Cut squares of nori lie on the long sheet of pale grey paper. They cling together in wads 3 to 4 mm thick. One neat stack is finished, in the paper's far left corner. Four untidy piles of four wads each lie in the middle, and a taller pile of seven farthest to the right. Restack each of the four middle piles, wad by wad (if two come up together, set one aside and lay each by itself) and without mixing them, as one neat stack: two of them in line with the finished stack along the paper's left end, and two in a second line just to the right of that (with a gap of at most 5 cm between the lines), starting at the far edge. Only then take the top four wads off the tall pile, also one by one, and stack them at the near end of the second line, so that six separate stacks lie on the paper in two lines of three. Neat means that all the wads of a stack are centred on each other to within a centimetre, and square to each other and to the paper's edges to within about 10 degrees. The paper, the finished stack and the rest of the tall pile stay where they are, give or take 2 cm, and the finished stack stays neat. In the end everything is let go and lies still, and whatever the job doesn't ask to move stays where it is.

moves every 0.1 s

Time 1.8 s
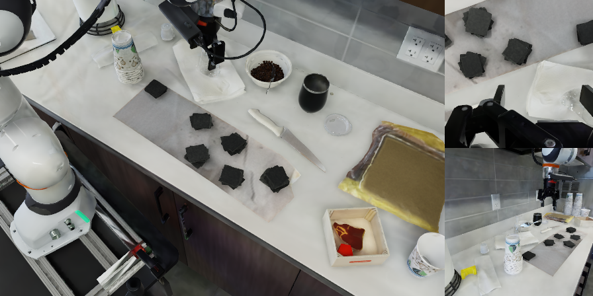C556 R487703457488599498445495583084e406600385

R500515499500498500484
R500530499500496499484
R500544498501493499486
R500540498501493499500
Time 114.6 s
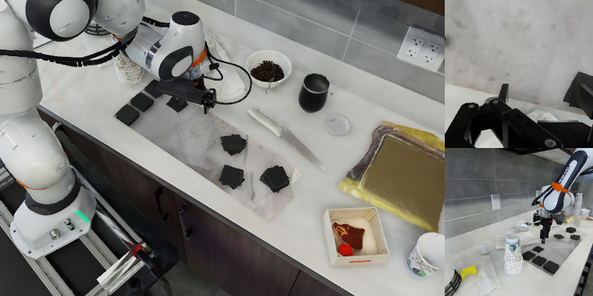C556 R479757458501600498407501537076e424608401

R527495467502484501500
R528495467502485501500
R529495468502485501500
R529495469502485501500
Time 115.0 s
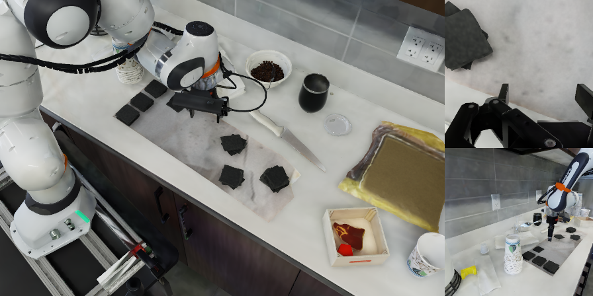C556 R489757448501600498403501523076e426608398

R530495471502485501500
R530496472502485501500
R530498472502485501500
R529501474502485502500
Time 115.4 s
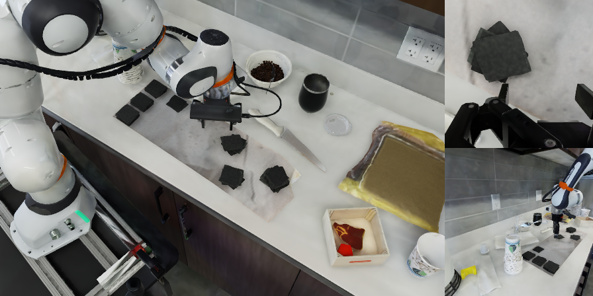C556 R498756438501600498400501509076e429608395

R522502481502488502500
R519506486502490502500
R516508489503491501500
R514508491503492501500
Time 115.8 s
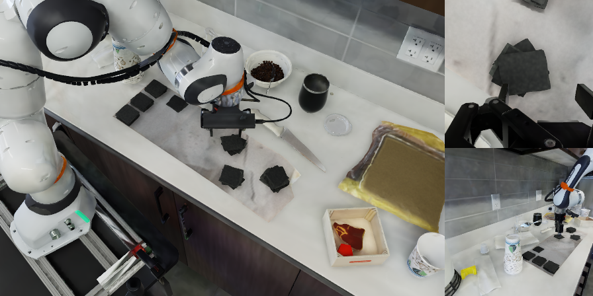C556 R503757433500600497400500500076e432609394

R513508491503493501500
R512506493503494500500
R510505496503496500500
R508506498503495500500
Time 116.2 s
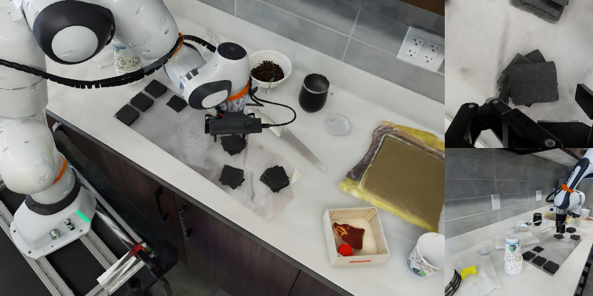C556 R506758430500600497400500496076e434610394

R507507499503493500500
R507509498503492500500
R507509498503492500500
R507507500503494499500
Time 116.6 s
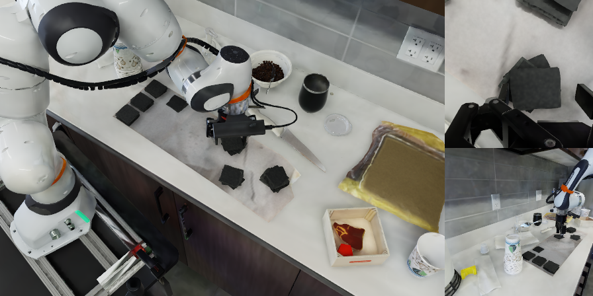C556 R506760429499600497401498490076e436611394

R506505501503496499500
R506503502503497499500
R505501502503497498500
R505501502503498498500
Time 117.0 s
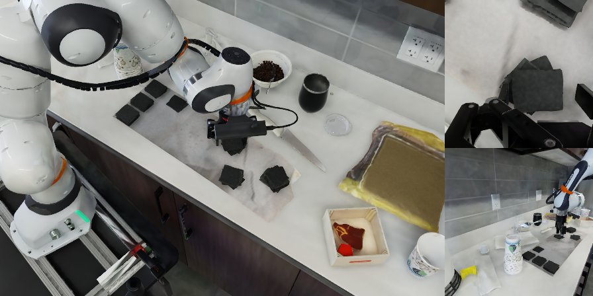C556 R507761429499600497401498488076e437612394

R504501502503498498500
R503501501503498499500
hold
hold
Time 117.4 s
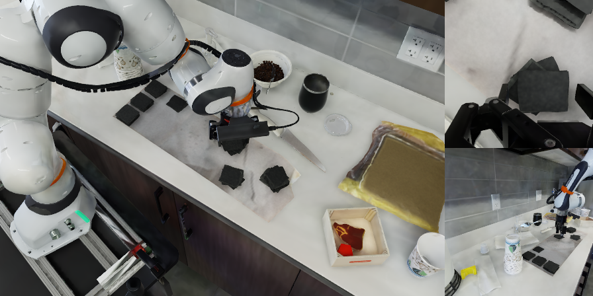C556 R508761429500600499401500486076e437612393

R498500502
R497500502
R497499501
R498500500
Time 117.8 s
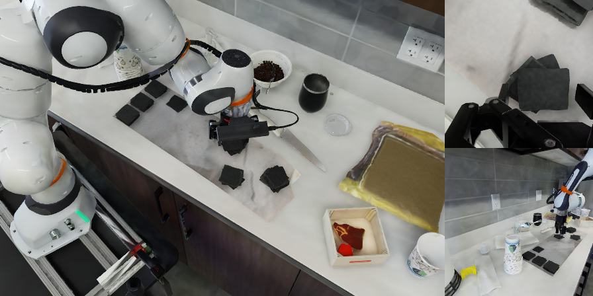C556 R508761430500600500401500486076e437612393

R498499499
R499499499
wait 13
R500500499500500500460
R500500499500501500460
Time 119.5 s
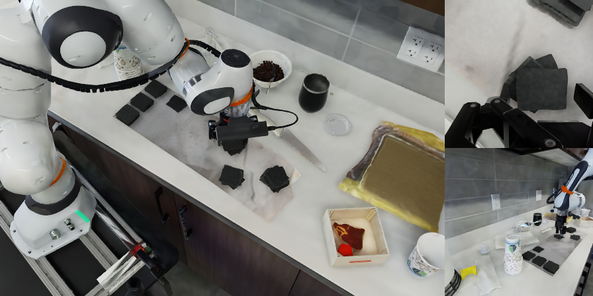C556 R508761430500600500401500486069e437612393

R500500499500501500460
R500500499500501500460
R500496500500500500460
R500493500500500500460
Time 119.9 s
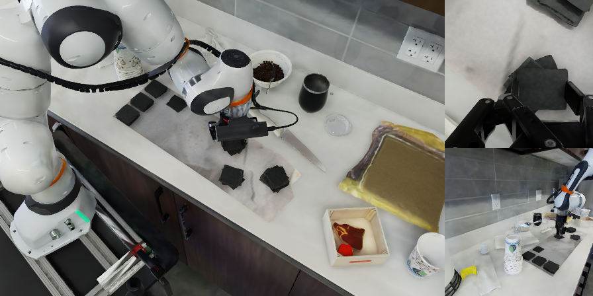C556 R508761429500600500401500487053e436612393

R490487509500508500460
R479482518500516501460
R478485519499515501490
R470484525499516501490
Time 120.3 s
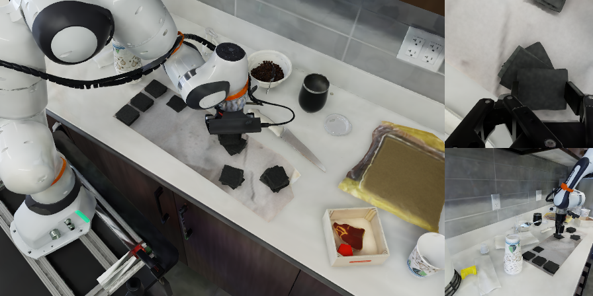C556 R505757433501600501400501498053e433610393

R469485525499517501490
R469486524499518501490
R475489518499514502490
R475478518498518502490
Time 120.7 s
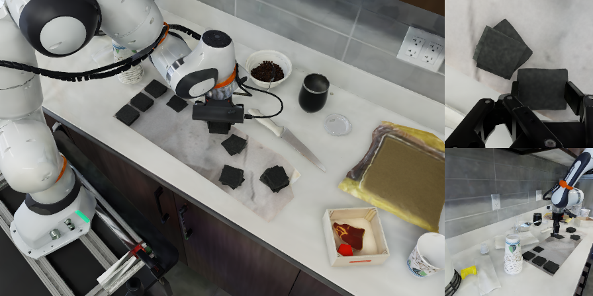C556 R497754440501600501401501512053e427607394

R474468519498522502490
R479472515499518501490
R484479510499512501490
R490490503499506501490
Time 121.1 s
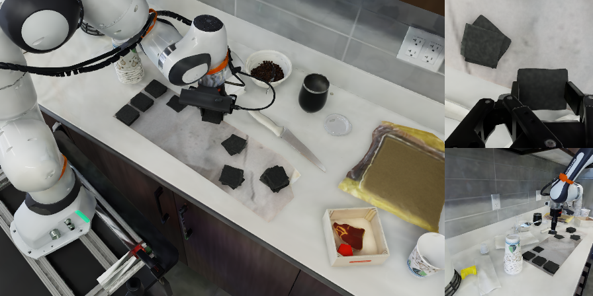C556 R493747444501600501404501527053e421605392

R493497500498504502490
R495500500498503502490
R496501501498503502490
R498500502
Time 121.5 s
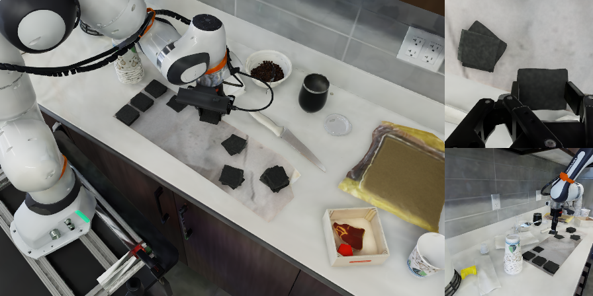C556 R492746444500600500404500529053e420604392

R499499503
R501499502
R503499502
R503499501
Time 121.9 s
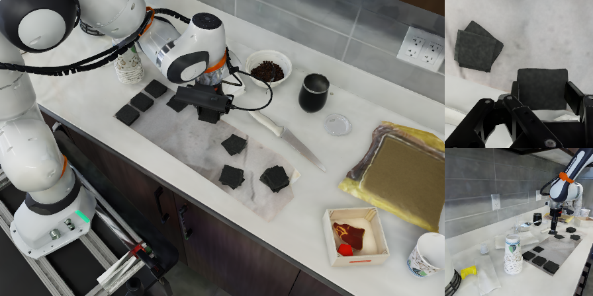C556 R491746444499600500405499530053e420604392

R503500500
R502501500
R502501499
R501501499
R501502499
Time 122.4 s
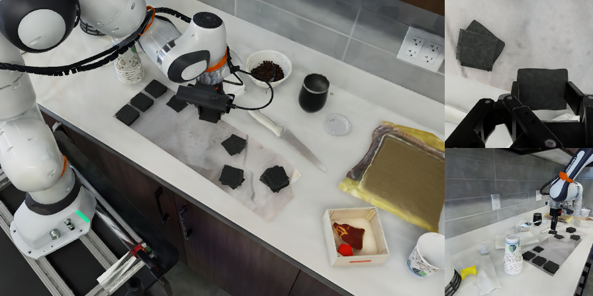C556 R491746444499600500405500530053e420604392

hold
hold
hold
hold
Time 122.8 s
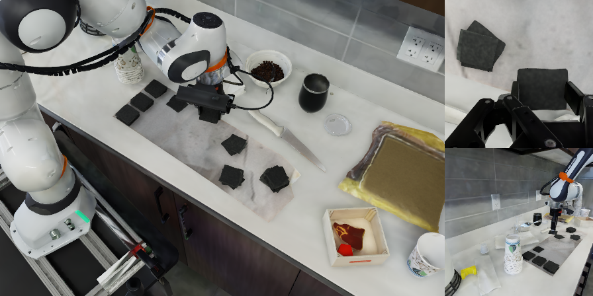C556 R491746444499600499405500530053e420604392

hold
hold
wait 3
R491503509501503499490
R482507518501506499490
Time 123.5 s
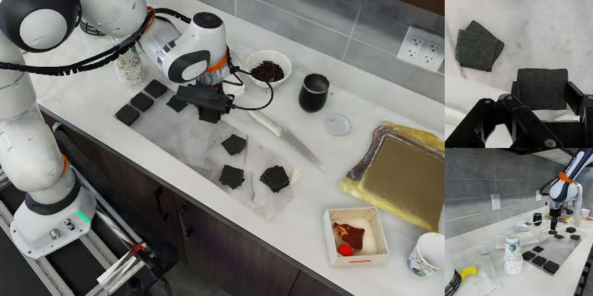C556 R491747445499600499405500532053e420604393

R473510525501509499490
R468513528501510499490
R465514528501511499490
R466514527501511499490
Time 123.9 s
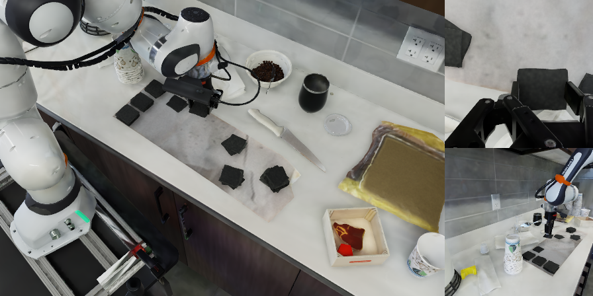C556 R482750454499600499409500541053e420605396

R466514526501511499490
R467514526501511499490
R467515526501512499490
R467515526501512499490
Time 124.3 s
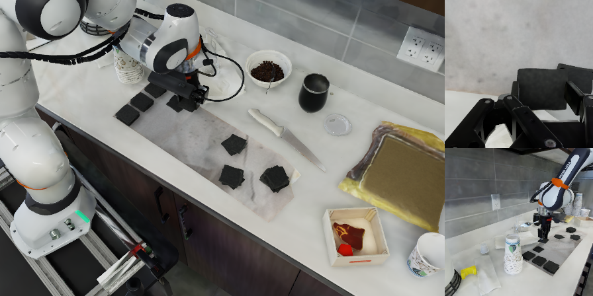C556 R473754462499600498414500551053e420606400

R468517524501512499490
R469518523502511499490
R477519517502508500490
R484520511502505500490
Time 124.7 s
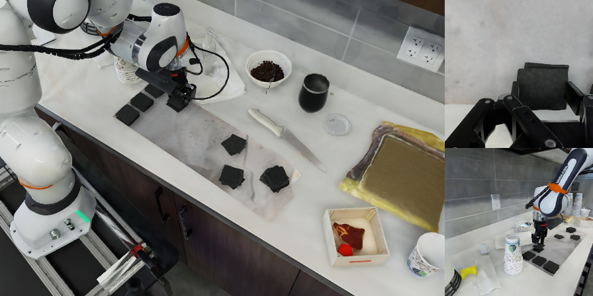C556 R465759469500600498420501560053e421608405

R492514505
R497509502
R499503501
hold
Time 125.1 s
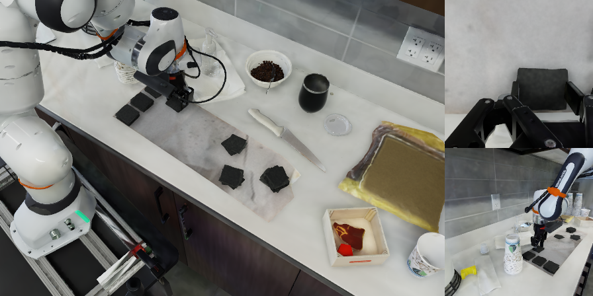C556 R463762470499600499421500561053e422609407

hold
hold
hold
hold
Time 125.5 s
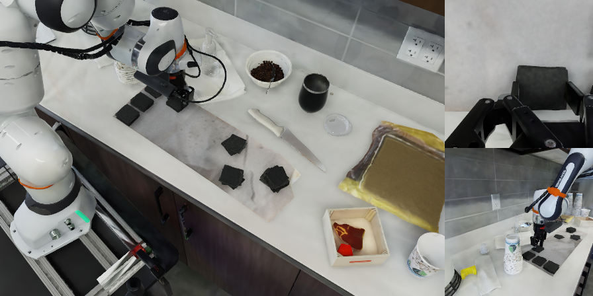C556 R464761470500600500421500561053e422609407

hold
R498500499
R498500498
R499500498
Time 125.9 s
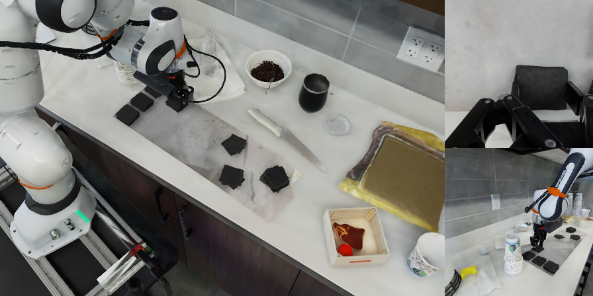C556 R463761471500600500421500561053e422609407

R500501498500500500514
R500501498500500500512
R501496499500500500519
R501491499500500500513
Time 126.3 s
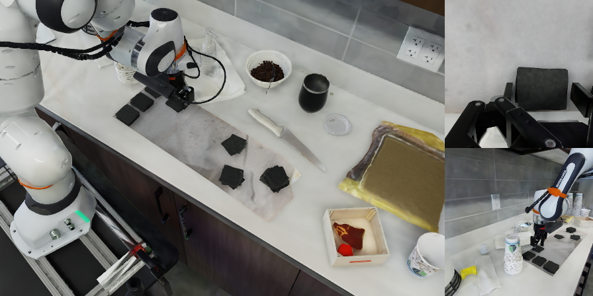C556 R463762470500600500421500561070e422609407

R510485491500499500505
R519479483
R527481473499497500500
R530485468499497501500
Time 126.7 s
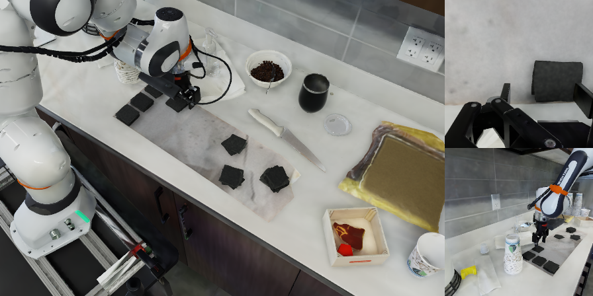C556 R470758466501600501421500562073e422608404

R530490466499496501500
R530494466499496502500
R529495466499496502500
R529495467499496502500
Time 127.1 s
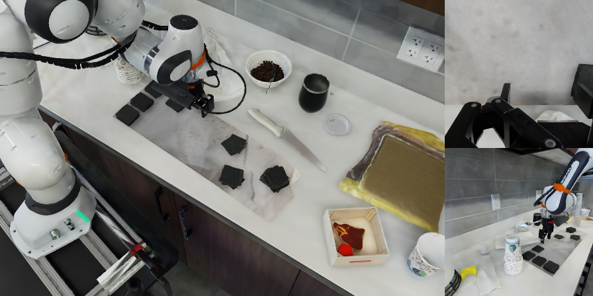C556 R480757457502600501420501560073e424608400

R529495469499496502500
R530495470499496502500
R531495471499496502500
R533495472499497503500
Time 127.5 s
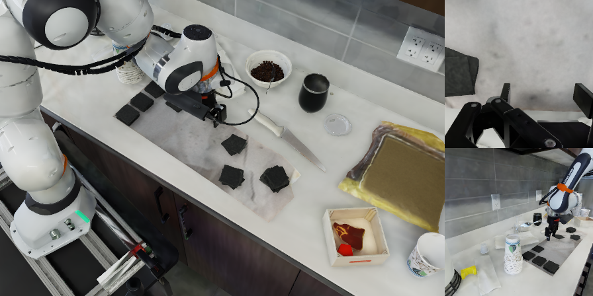C556 R489757447502600500419502558073e426608397

R533495473499497503500
R534497474500496503500
R534500474500496503500
R533503476500496503500
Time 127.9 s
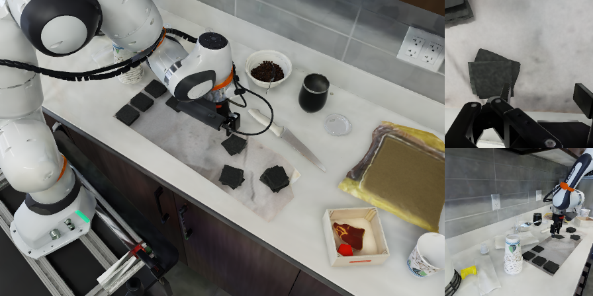C556 R498756438502600500418502557073e429608394

R526505483500497503500
R522507487500497503500
R518508491500497503500
R517509492500497503500
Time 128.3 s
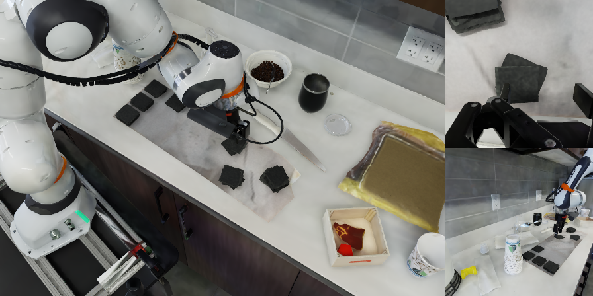C556 R504757433502600500417502556073e432609394

R516508493500497503500
R515507494500498503500
R512505496500498502500
R510506498500498502500
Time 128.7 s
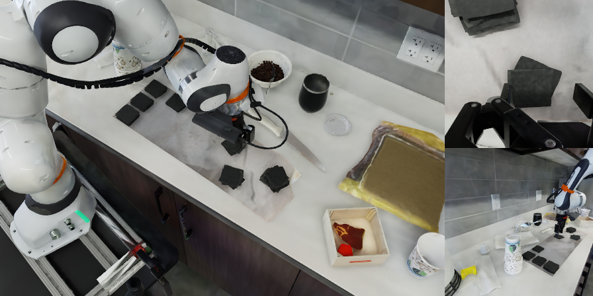C556 R507759430502600499417502555073e434611394

R509508499500497502500
R509509499500497502500
R510510498500497502500
R509508499
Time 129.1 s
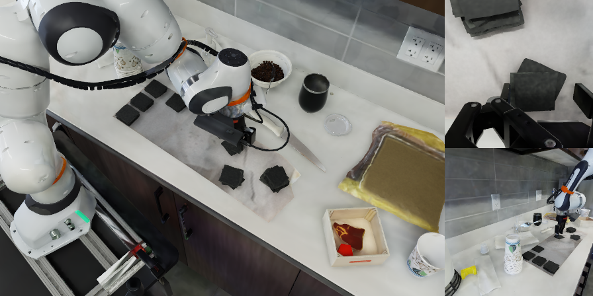C556 R508761429501600499416501555073e436612394

R508505500
R508503501
R507502502
R507501501
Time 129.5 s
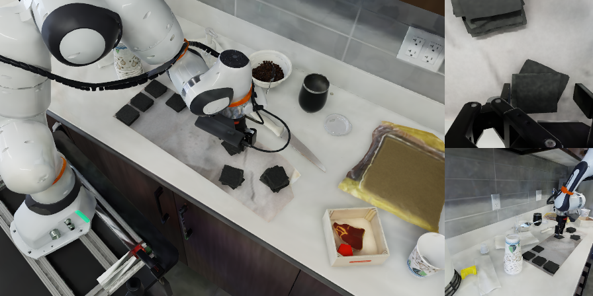C556 R508762429501600499416501554073e437612394

R507502501
R506502501
R503502502
R500501502
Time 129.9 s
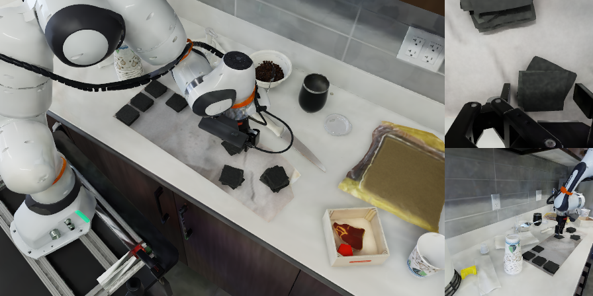C556 R510762429501600500415501553073e438613395

R498500502
R497499501
R498498501
R499498500
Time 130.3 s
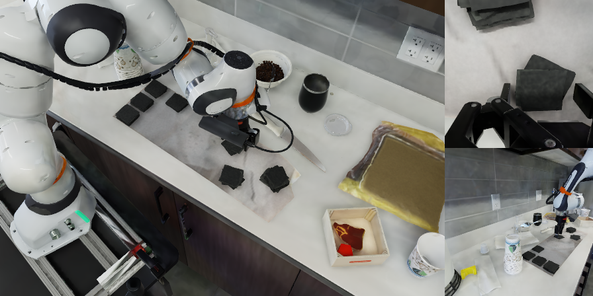C556 R510762429500600499415500553073e438613395

R499498499
R499499499
hold
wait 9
R499499500500501500460
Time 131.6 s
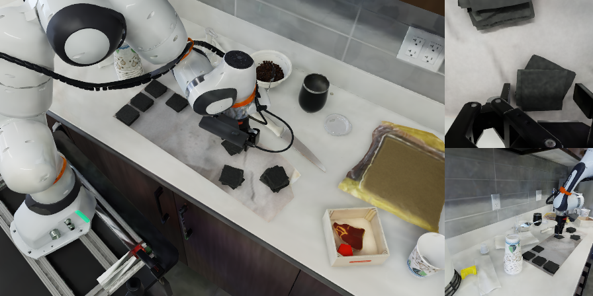C556 R510762429500600499415500553071e438613395

R499499499500501500460
R499499499500501500460
R499499499500501500460
R499496499500501500460
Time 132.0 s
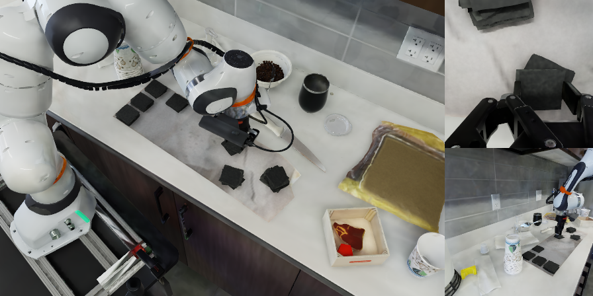C556 R510762429500600499415500553049e437613395

R499493499500500500460
R489487509500502500460
R479482518500503500460
R479485518501503500490
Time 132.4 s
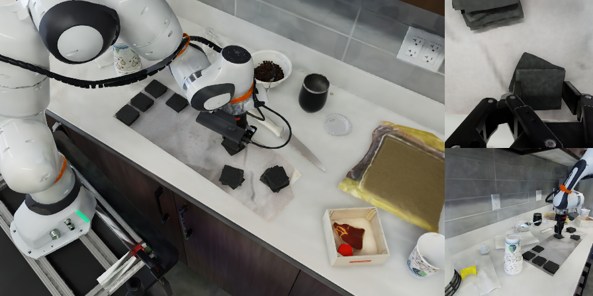C556 R508760431500600499416500554049e436612395

R473484523501503500490
R472486522500503500490
R473487522500504500490
R478490518
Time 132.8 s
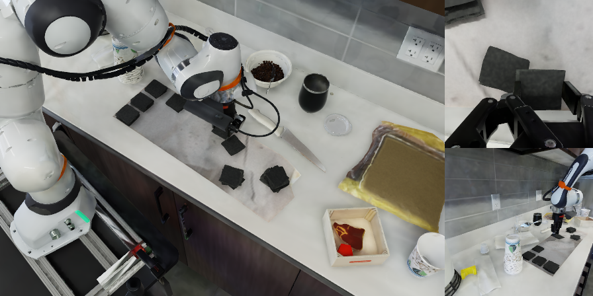C556 R500755438499600500418500557049e429608395

R479480518500503499490
R478469518500504499490
R483473514500503499490
R489480508
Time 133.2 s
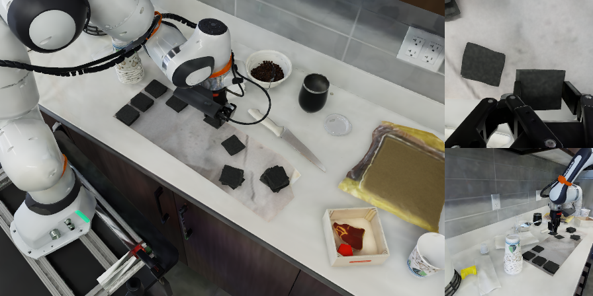C556 R494749444500600500420500560049e423606394

R495490502
R498498499
hold
hold
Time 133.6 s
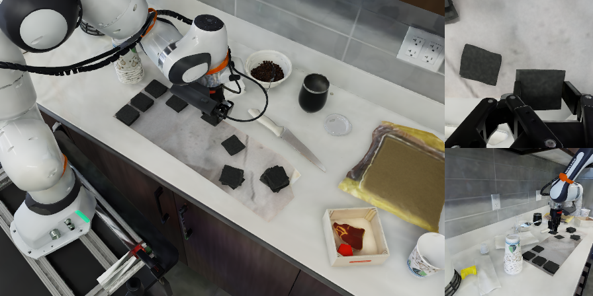C556 R493747444500600500420500560049e421604393

R502501501
R502500501
R502500501
R503500500
R503500500
